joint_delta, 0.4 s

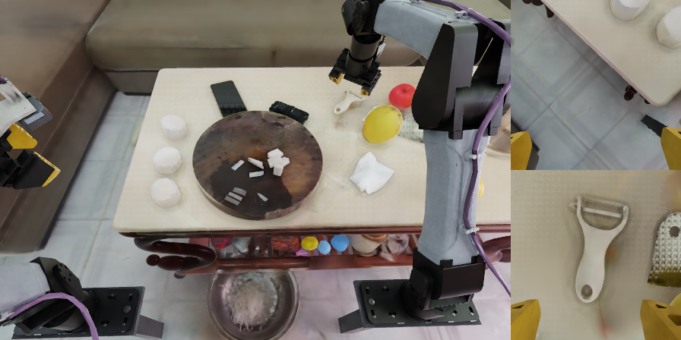R joints 7 132 120 -59 13 41, 524 -287 95, 33 -19 -93, -58 -81 -4, 62. L joints 34 73 63 -70 27 77, 233 378 167, 37 -30 -88, -70 -71 -5, 85. Camera -77 -4 549, 58 -2 -82, -3 -100 1

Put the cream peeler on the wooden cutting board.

R501515497504511508499 L501502517456508507501
